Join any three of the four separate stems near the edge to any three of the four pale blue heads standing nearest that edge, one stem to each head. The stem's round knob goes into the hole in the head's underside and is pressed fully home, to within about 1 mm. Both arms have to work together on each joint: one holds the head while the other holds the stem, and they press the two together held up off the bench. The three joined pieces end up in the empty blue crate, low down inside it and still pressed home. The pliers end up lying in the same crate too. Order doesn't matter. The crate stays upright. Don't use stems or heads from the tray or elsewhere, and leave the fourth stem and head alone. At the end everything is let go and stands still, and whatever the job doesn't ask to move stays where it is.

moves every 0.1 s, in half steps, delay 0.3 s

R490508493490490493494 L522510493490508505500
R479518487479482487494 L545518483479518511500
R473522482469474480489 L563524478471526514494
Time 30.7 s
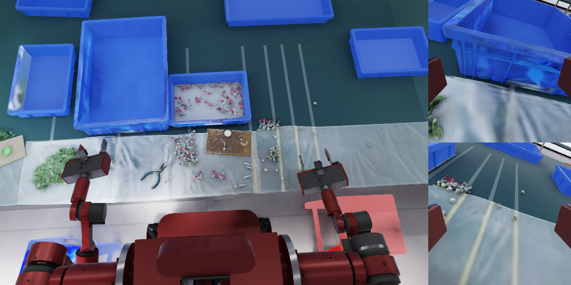C571 R598788339493539592594472519092e633782203 L386786346493539592596477517092e401796211

R467524478465470478490 L574528474465532516494
R469522480465470478488 L576530475463532518494
R469522480465468478490 L576528477465532518495
R469520480463468476488 L574526476465532518494
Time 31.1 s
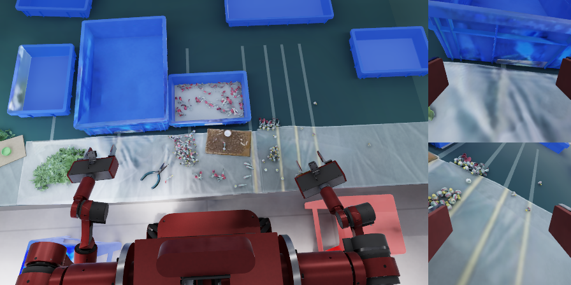C571 R593793336485556582587467538081e641783215 L396791343502555583599487507088e396796217

R469520482463468476490 L572526474465534518495
R469520482465468478488 L574526476465534518494
R467522480463470478490 L574526476463532518495
R467522482463470478488 L574524476463532518494
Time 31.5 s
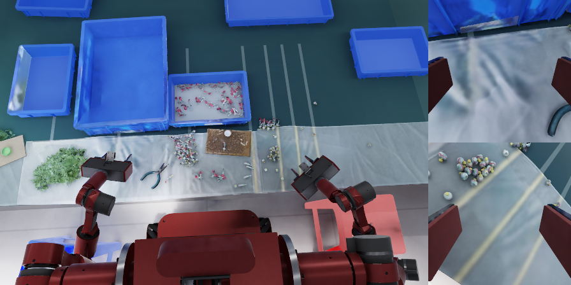C571 R587798331481579559568467566065e644785241 L412797337511576564599498485082e392797236

R467520482463468478490 L576526477465532518495
R467522480463468478487 L578526477465532516494
R465524478463468476489 L578526475463532516495
R469520480469474480490 L567522478469528514495
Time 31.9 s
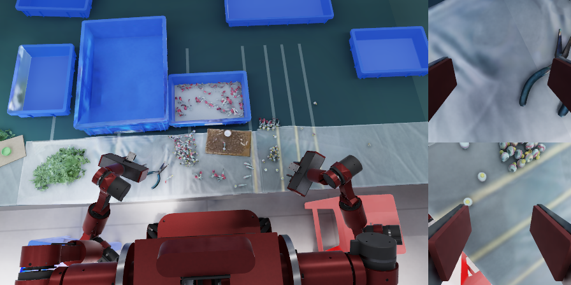C571 R580804327486594530545479587048e636785267 L427803332512592537592504461075e397793256

R473516484475478484492 L559518482475524511500
R487510491487488491500 L533510488488512505500
R494502498 L512502497
hold
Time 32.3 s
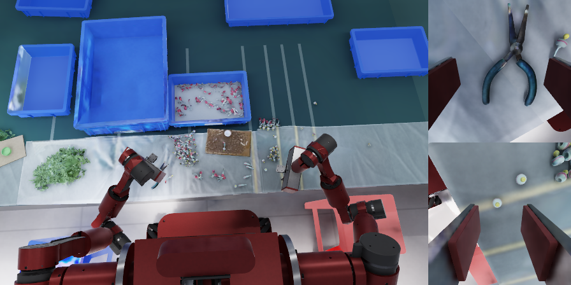C571 R574808323496600506525495597034e626783283 L440808328507599513582502443069e406789269

hold
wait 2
L504516504500502500488
L503532510500502500488
L503536512498500500484
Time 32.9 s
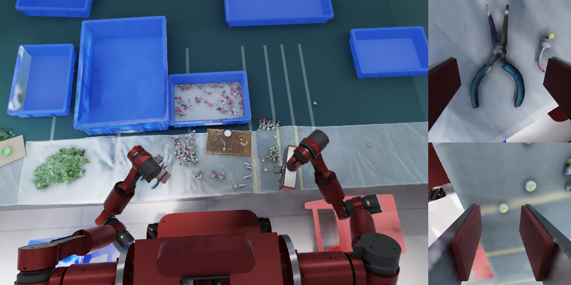C571 R572809322500600500519500598032e622783286 L445810326505600507579501438068e409788271

L505536510498500500487
L506530506500500500495
L502526502
L500518500
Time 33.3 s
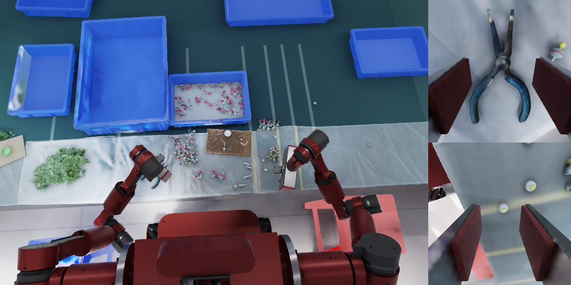C571 R572809322500600500519500598032e622783286 L445815329505600507578501438049e408788270

L500512500
L502506500
hold
hold
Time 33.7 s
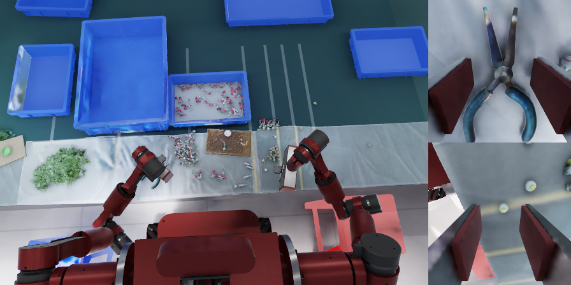C571 R572809322500600500519500598032e622783286 L446819329505600507578500438046e407789269

hold
L500502500500502500485
L500502500500500500485
L500500500500500500464
L500500500500500500467
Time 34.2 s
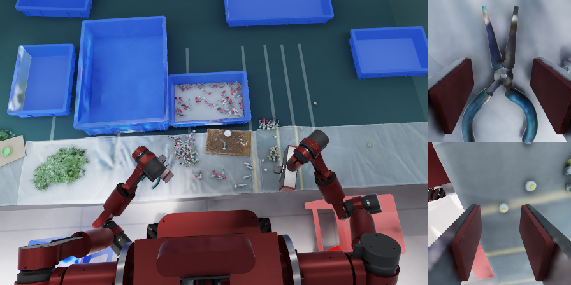C571 R572809322500600500519500598032e622783286 L446820329505600507578500438042e407789269

L500500500500500500487
L500500500500500500487
L500500500500500500487
L500472500
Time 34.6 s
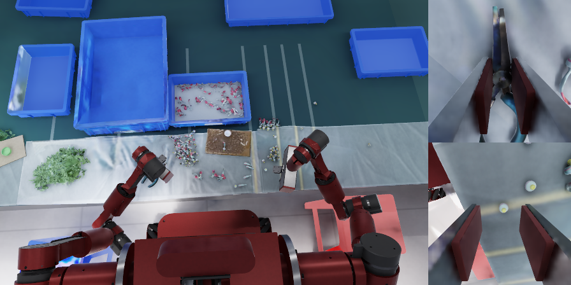C571 R572809322500600500519500598032e622783286 L446820330505600507578500438015e407789269

L500446500
L491414517502494498490
L480390533502490498490
L471384544502486500490
L467384550502484500490
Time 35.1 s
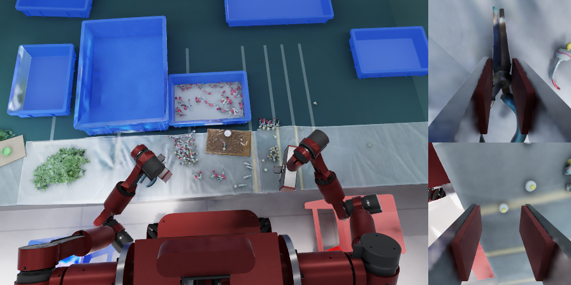C571 R572809322500600500519500598032e622783286 L445813329504600506579501438015e409787272

L458396564502482498490
L449410577502480498490
L436444590502478500490
L430468602502478500490
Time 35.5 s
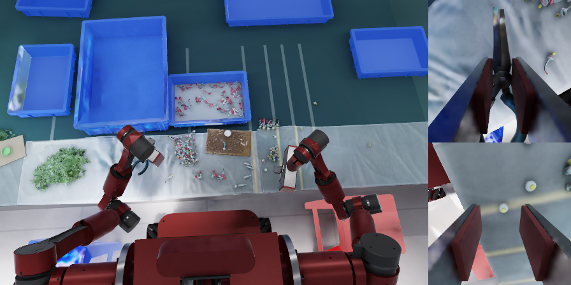C571 R572809322500600500519500598032e622783286 L439793337503600507584501446015e414778286

L423486605502480500490
L423492607502480500490
L421498605502480500490
L423496605502480498490
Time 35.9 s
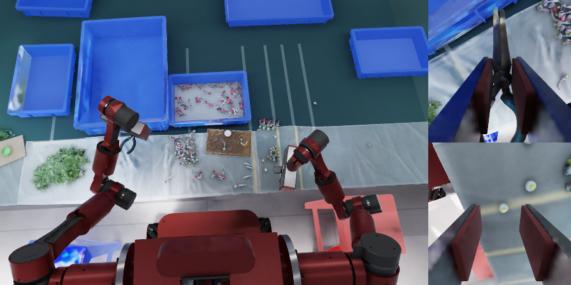C571 R572809322500600500519500598032e622783286 L425780358503600509592501461015e408765301

L423496605502480498490
L423494605502480500490
L426514600502482500490
L430534594502482500490
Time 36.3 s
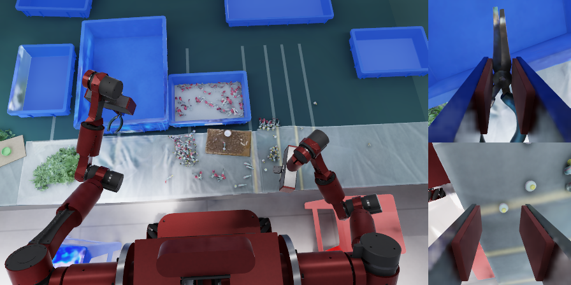C571 R572809322500600500519500598032e622783286 L411780377502599510596500474015e399755309

L454576561500488500490
L478608531
L491622509
L498624502
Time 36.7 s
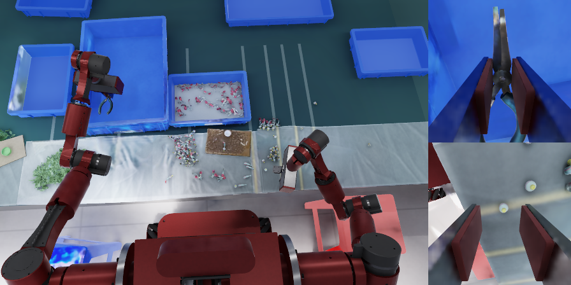C571 R572809322500600500519500598032e622783286 L396784398501599511599501487015e392740317

L500600498
L500574498
L500538498
L502508500
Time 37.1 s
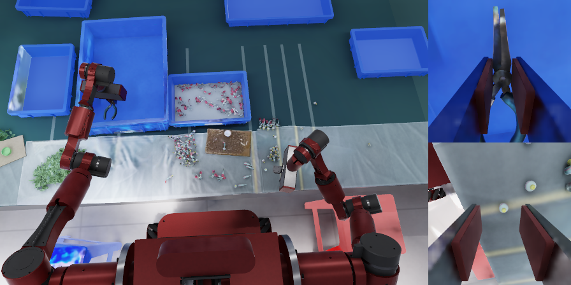C571 R572809322500600500519500598032e622783286 L392810403501599511599500489015e392742316

hold
hold
hold
hold
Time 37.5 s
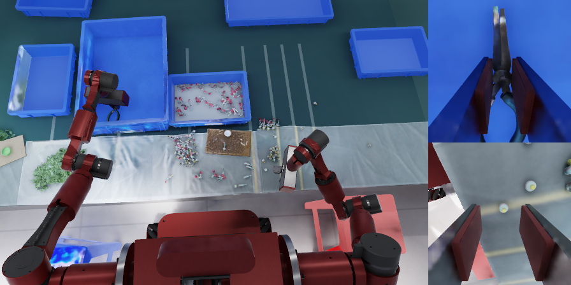C571 R572809322500600500519500598032e622783286 L392818402501599511599500489015e392744315

L498500500502498500518
L500500500500498500518
L500500502500500500508
hold
hold
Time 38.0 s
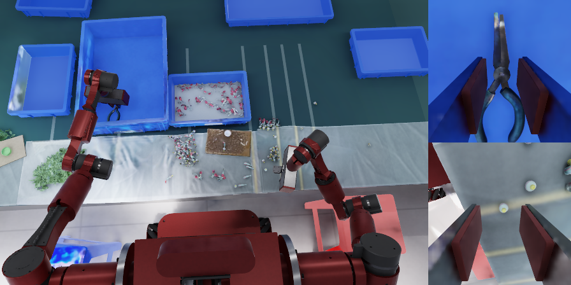C571 R572809322500600500519500598032e622783286 L393817403501599512599500489028e392744315

hold
R506518502
R512536503
R514544503500500500493 L508472495
